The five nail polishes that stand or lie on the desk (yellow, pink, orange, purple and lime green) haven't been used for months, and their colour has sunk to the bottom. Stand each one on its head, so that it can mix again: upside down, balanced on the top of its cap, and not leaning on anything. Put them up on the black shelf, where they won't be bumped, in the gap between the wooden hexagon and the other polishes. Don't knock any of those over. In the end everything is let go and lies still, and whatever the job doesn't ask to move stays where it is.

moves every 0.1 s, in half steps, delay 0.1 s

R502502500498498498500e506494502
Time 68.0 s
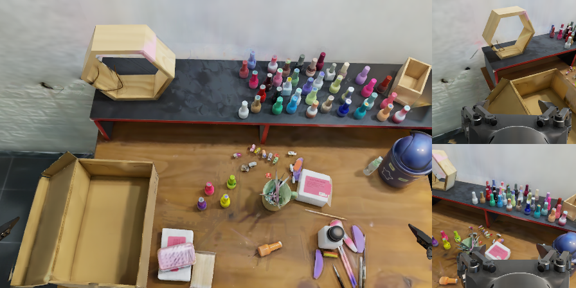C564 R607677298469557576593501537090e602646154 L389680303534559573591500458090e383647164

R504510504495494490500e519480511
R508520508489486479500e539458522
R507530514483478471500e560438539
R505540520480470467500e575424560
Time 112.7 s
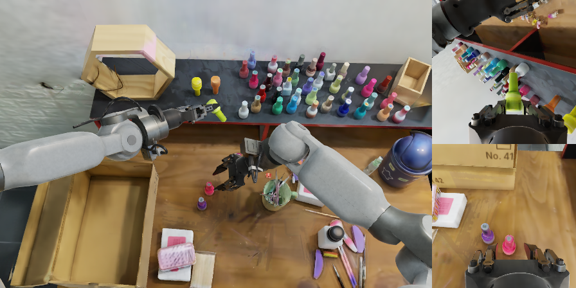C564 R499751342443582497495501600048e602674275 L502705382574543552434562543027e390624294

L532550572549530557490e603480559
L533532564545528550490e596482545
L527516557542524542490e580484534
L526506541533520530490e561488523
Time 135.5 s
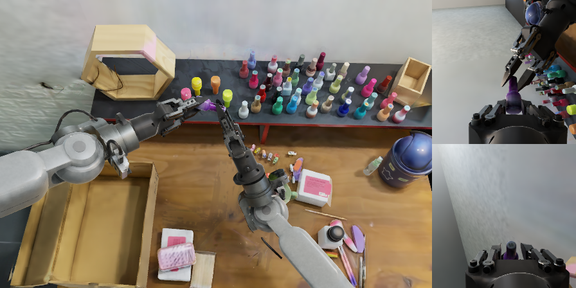C564 R501664358458432561501566575036e587706237 L496666359583518552478598501028e368620268

R534476506 L465476510
R524482503 L476482509
R510494501 L490492503
hold
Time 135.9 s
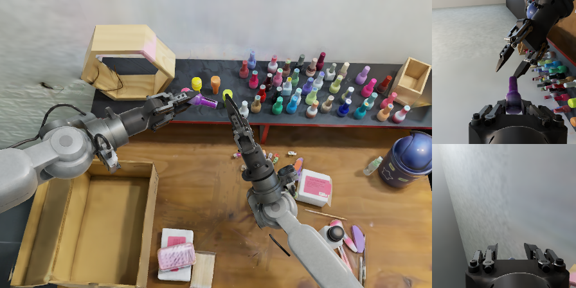C564 R506660359458432561502566575049e590705236 L491662360583518553478598501028e366620264

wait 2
L502514504500500506490e504498508
L511556515501504522490e518492533
L522612531504510546490e543486568
L522656547507514566490e565484595
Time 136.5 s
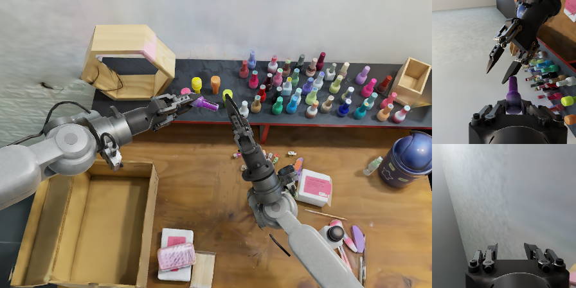C564 R506660359458432561501566575049e590705236 L493669362582527551467594502028e369619269

L511676565512516579490e586484611
L500674582518516587490e606488614
L491654598525514589490e622492610
L493614606534514584490e631496597
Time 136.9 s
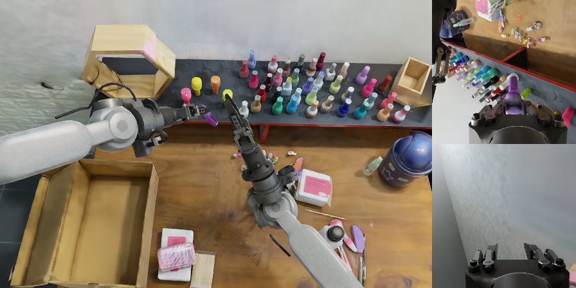C564 R506661359458432561501566575049e590705236 L494703376560564548422560518028e387616289

L496574608536512574490e628500579
L507536598535510562490e615504560
L512512579530506546490e592504541
L512502549521504527490e557504523
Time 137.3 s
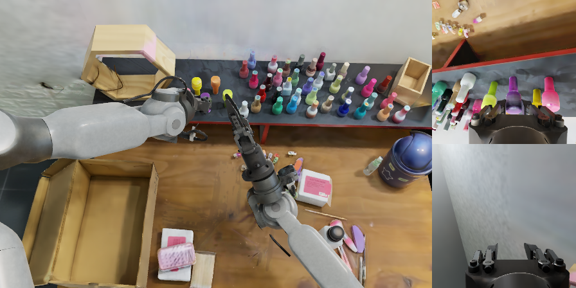C564 R506661359458432561501566575049e590705236 L495716396529573562406510534028e410615304

L503502520509502511490e524504509
L498504506
L498504502
hold
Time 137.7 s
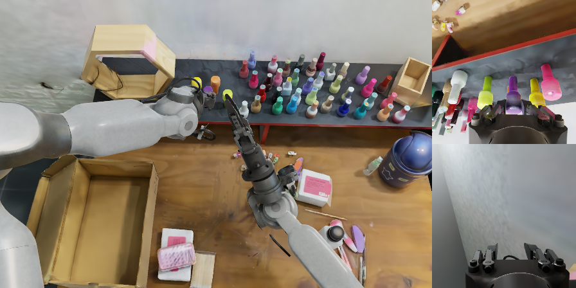C564 R506661359458432561501566575049e590705236 L496716400524571566406500535028e416616307

hold
hold
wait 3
L502508498
L502518498
